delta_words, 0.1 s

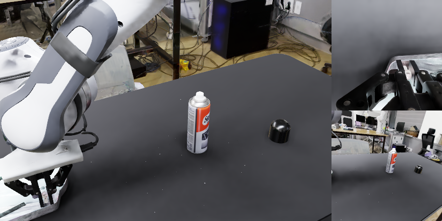R -250 575 563, 1 100 -1, -91 1 -41, 15. Camera 611, 0 54 84, 100 0 0

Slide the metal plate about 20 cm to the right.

R up 5 tipleft 1 close 15
